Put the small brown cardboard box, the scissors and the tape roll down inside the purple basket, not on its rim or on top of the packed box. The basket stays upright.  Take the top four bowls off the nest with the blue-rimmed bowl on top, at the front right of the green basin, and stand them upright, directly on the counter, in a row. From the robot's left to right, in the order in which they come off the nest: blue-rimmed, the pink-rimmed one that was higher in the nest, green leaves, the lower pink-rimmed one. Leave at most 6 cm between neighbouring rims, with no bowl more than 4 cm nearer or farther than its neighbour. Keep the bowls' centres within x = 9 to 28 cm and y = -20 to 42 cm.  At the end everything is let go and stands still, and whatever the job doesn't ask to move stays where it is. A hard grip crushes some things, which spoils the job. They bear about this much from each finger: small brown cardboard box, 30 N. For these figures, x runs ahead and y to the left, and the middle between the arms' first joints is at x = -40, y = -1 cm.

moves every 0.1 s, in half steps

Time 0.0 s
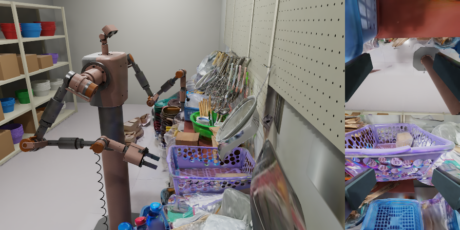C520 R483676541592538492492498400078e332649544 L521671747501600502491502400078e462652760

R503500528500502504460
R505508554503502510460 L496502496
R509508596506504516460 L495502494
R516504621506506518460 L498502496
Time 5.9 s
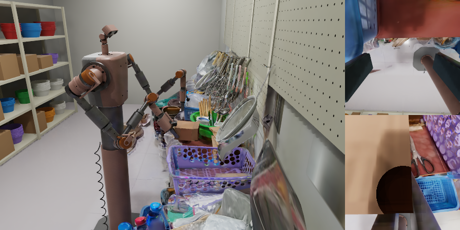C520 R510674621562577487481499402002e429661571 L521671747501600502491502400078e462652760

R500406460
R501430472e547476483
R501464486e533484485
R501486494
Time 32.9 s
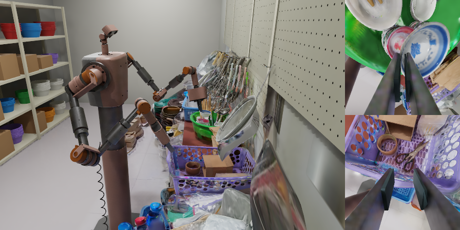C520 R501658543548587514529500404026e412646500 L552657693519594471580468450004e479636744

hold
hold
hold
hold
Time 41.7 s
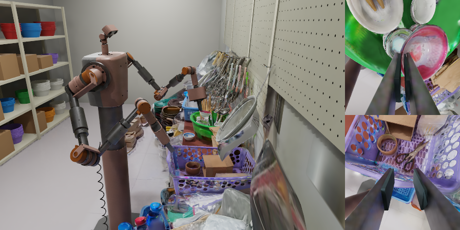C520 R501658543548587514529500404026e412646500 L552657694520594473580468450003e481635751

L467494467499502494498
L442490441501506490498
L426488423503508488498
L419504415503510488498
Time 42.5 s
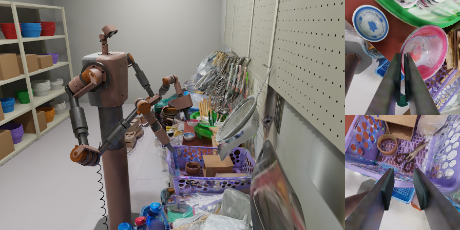C520 R501658543548587514529500404026e412646500 L527668668531591472571458443003e468648745

L460620464502504496498
L471606475
L476590484502502498498
L487576491
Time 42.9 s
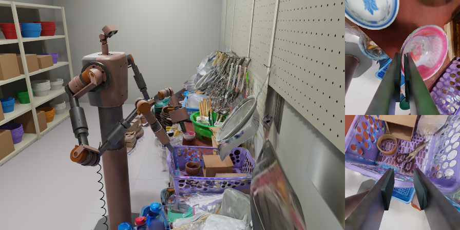C520 R501658543548587514529500404026e412646500 L522688663533590472569457442003e458656747

L494568497
L496556500
L498544500
L500530500
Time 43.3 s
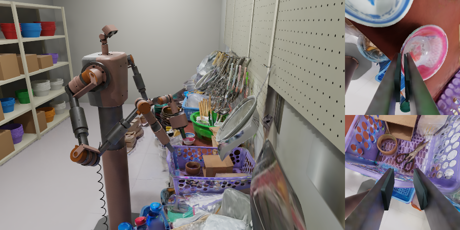C520 R501658543548587514529500404026e412646500 L522698663533590472569457442003e455658748

L500522500
L500510502
hold
hold
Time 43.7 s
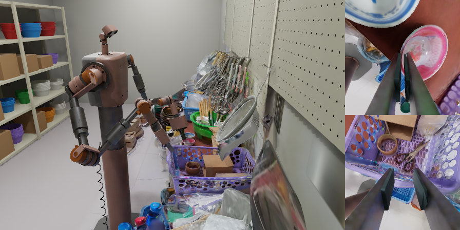C520 R501658543548587514529500404026e412646500 L522700663533590472569457442003e454658749

hold
hold
L500500500500500500514
L500500500500500500514
L500500500500500500506
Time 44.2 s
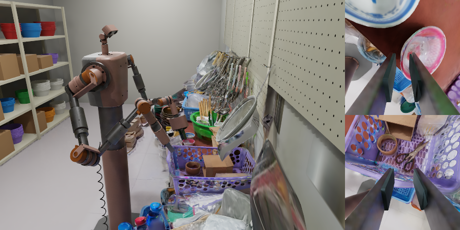C520 R501658543548587514529500404026e412646500 L522700663533590472569457442016e454658749

hold
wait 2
L493478507
L483454514
L488434521
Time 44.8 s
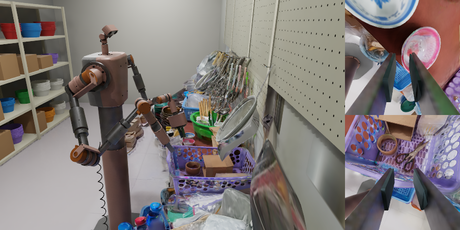C520 R501658543548587514529500404026e412646500 L520695665533590472569457441016e455658750

L496422524
L520404536498498502500
L536390545498496504500e552466495
L547382550498496504500e562456494
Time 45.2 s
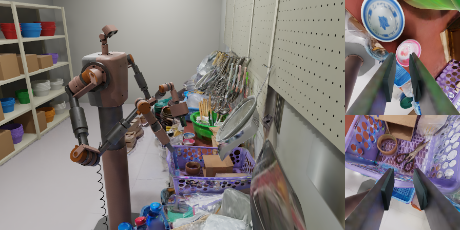C520 R501658543548587514529500404026e412646500 L523676673530591473571459442016e462653751

L547382548498496504500
L549408550499494506500
L549434551497494510500
L561466566495492515500
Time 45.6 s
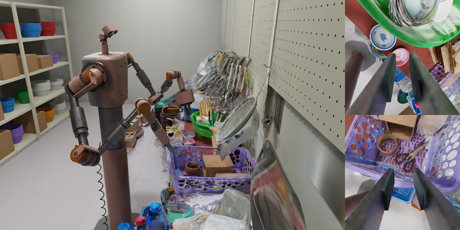C520 R501658543548587514529500404026e412646500 L532659683525593472575463445016e473644751

L572488577496488517500
L565500572497490512500
L552504557499494508500
L533522527
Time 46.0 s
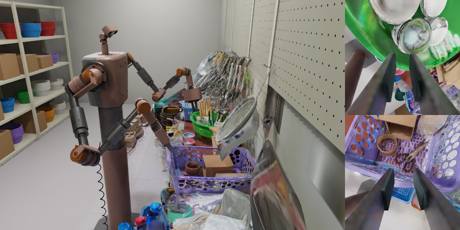C520 R501658543548587514529500404026e412646500 L544659696520594472580468450016e477639756

L520542502
L511540493
L505532493
L503526494
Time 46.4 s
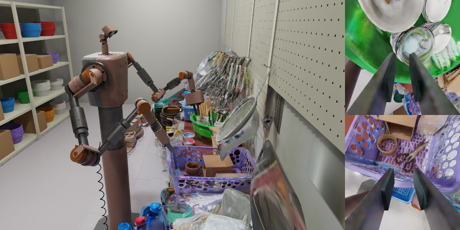C520 R501658543548587514529500404026e412646500 L547666696520594472581468450016e476640757

L503526492
L501516494
L500506498
hold
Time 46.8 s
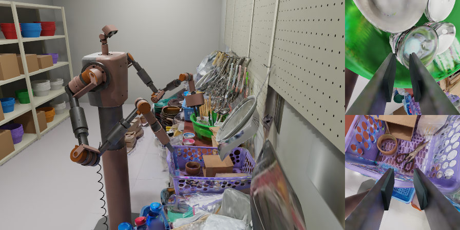C520 R501658543548587514529500404026e412646500 L548669695520594472581468450016e475641757

hold
L504510496
L507520491
L505522491
L503520494
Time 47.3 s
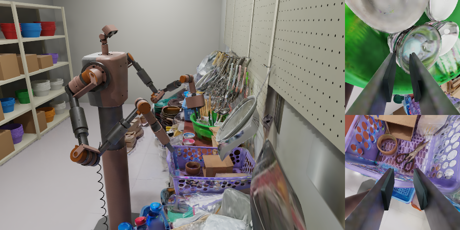C520 R501658543548587514529500404026e412646500 L549672694520594472581468450016e475642756

L503520494
L503520494
L502512496
hold
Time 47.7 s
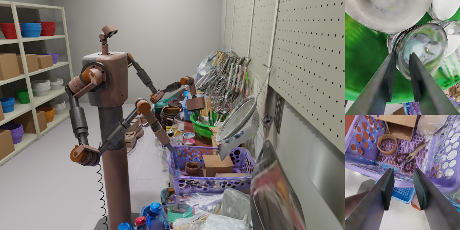C520 R501658543548587514529500404026e412646500 L549675693520594472581468450016e474642755

hold
hold
L500500500500500500484
L500500500500500500484
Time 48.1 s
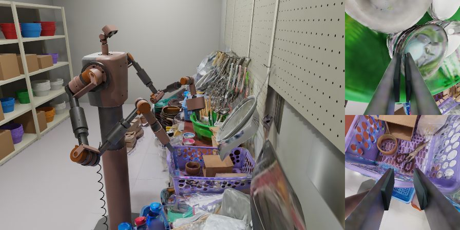C520 R501658543548587514529500404026e412646500 L549675693520594472581468450004e474642755

hold
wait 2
L502484502
L504470502
L510444501
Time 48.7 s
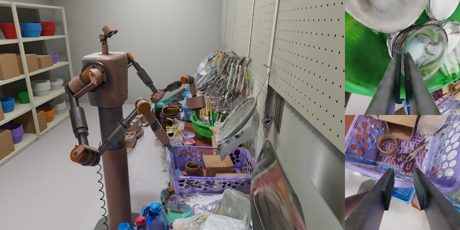C520 R501658543548587514529500404026e412646500 L549672693519594473581469450004e476640755

L514422503
L516420502
L514430503
L508462501
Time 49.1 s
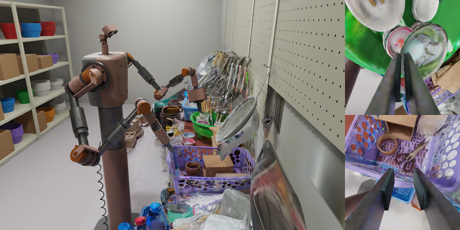C520 R501658543548587514529500404026e412646500 L552658693520594472580468450004e482634754

L504486500
hold
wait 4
L486500477500504496497
L471500455501506494497
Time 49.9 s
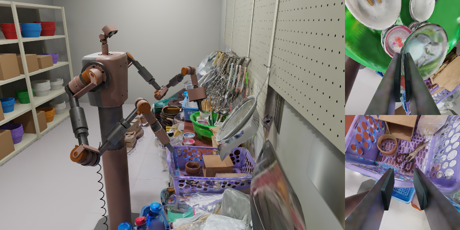C520 R501658543548587514529500404026e412646500 L551657691521594472580467449004e482634752

L452500422501510492497
L438500398501514488497
L429512384503516486497
L426524381503516486497
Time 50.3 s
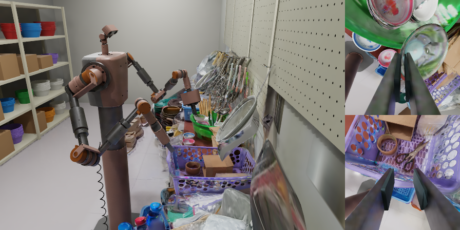C520 R501658543548587514529500404026e412646500 L539659671526592472572462442004e478639743

L431552386501514490497e477522468
L436574396501510494497e476524476
L441594409502508496497
L446602415502506496497
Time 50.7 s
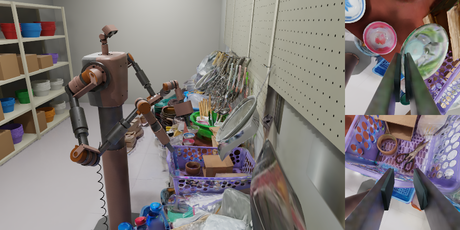C520 R501658543548587514529500404026e412646500 L527674651529591471566458438004e472644737

L453596428502506496497
L460586440502506496497
L474578464
L488570483
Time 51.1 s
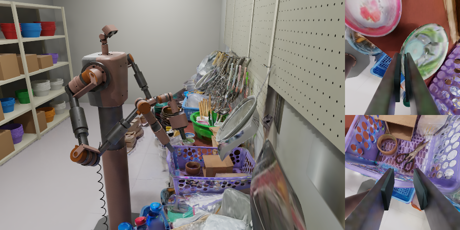C520 R501658543548587514529500404026e412646500 L520691640530590470563457435004e464650733

L495560494
L498550500e474518497
L498536502e475516494
L498528502
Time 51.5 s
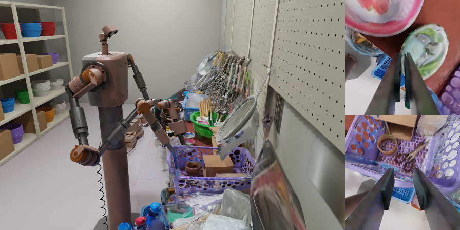C520 R501658543548587514529500404026e412646500 L519700640530591471563458435004e460653732

L500512498
hold
hold
hold
L500500500500500500514
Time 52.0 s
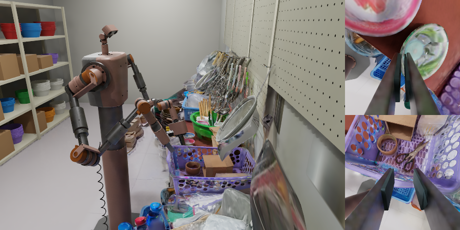C520 R501658543548587514529500404026e412646500 L520701639530591470563458435007e460653732

L500500502500500500513
L500500502500500500505
hold
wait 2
L493478507
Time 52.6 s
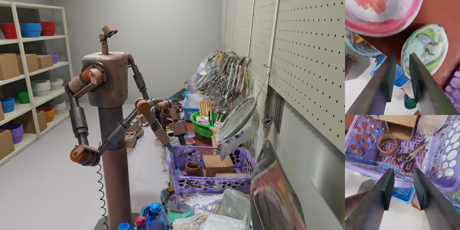C520 R501658543548587514529500404026e412646500 L519700640530591470563458435016e460653733

L485456513
L488438525
L495430533
L517418553498496502500
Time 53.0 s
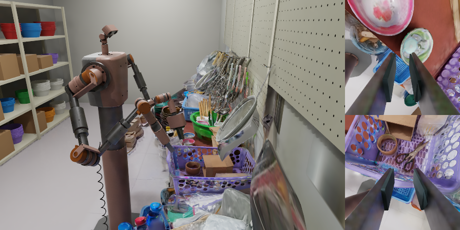C520 R501658543548587514529500404026e412646500 L517688645529591470564458435016e462652735

L535410567498494504500
L546402578498494504500
L544398580498496504500
L548410584499492506500
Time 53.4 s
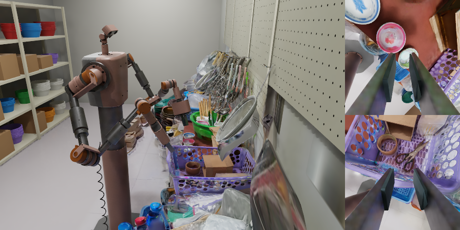C520 R501658543548587514529500404026e412646500 L525669660527592470568460438016e470646741

L550422586499490506500
L556454599497484512500e537464555
L561478613496478518500e530470563
L561494615499484514500
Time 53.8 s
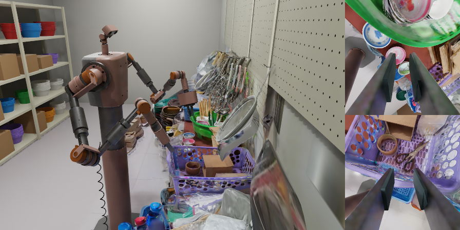C520 R501658543548587514529500404026e412646500 L536661680521593471577466447016e477640751

L556498605501492506500
L544504580500494502500
L534508559500494502500
L523526526
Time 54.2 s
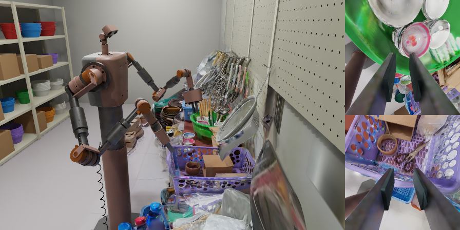C520 R501658543548587514529500404026e412646500 L545662696520594473580468449016e477638760

L516540502
L509538493
L505530493e489514487
L503526492e491512487
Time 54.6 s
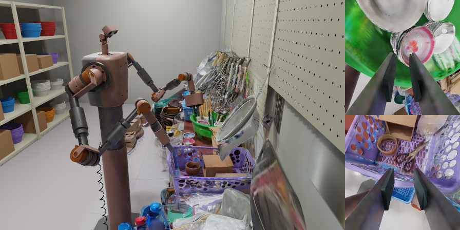C520 R501658543548587514529500404026e412646500 L547669695520594473580468450016e476640759

L503524490
L504514496
L502504500
hold
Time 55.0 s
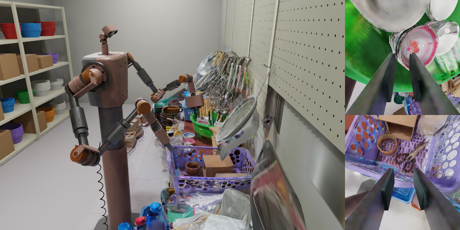C520 R501658543548587514529500404026e412646500 L547671694520594473581468450016e475641758

hold
L502510498
L504520496
L504522496
L504518496
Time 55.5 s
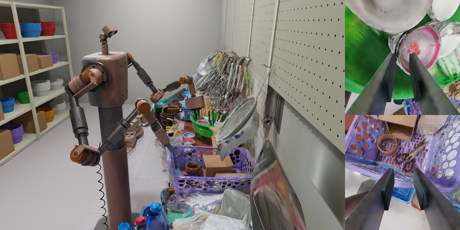C520 R501658543548587514529500404026e412646500 L548674694520594473581468450016e475642758

L504516496
L504516496
L502510498
hold
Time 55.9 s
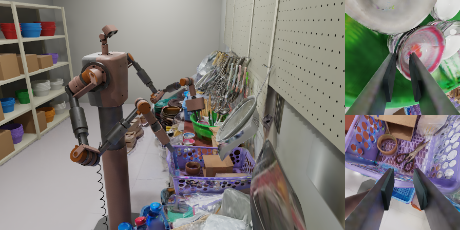C520 R501658543548587514529500404026e412646500 L549677693520594473581468450016e474642758

hold
hold
L500500500500500500484
L500500500500500500484
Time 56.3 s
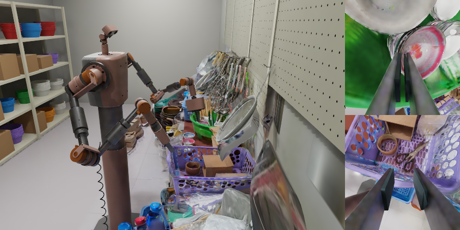C520 R501658543548587514529500404026e412646500 L549677693520594473581468450003e474642758

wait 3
L502490500
L502480500
L506462501
L508450503
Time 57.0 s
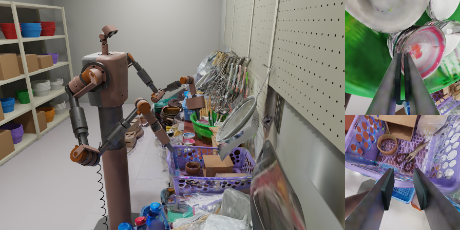C520 R501658543548587514529500404026e412646500 L549673693520594473580469449003e476640757

L512434503
L514422503
L514430501
L510446501
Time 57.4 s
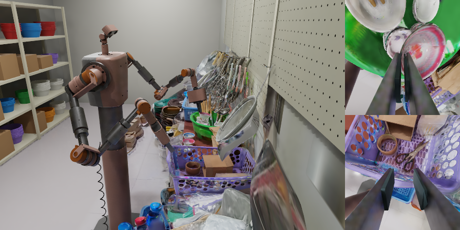C520 R501658543548587514529500404026e412646500 L552659694520594473580468449003e482634756

L504474502
L502492500
hold
hold
L490500477500504500498
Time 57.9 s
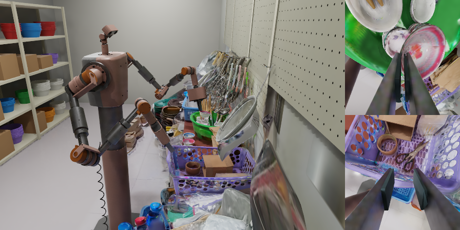C520 R501658543548587514529500404026e412646500 L552657693520594473580468449003e483632755

L479500454500508498498
L468498423499512494498
L458500402499516492498
L449500384499520490498
